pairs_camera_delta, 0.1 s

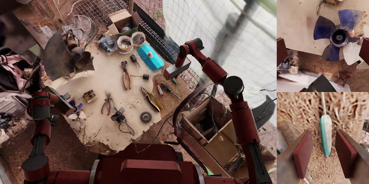R 223 -90 1212, -2 42 91, 84 -48 24, 29. L -388 64 1026, -1 18 98, 74 66 -11, 92. Camera 1106, 2 -40 -92

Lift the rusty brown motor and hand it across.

R: position x=-15 y=-6 z=-32 rotation rx=-2.5 ry=-1.3 rz=+18.4 grip=-1 | L: position x=+42 y=-15 z=+24 rotation rx=+4.2 ry=+7.4 rz=+4.5
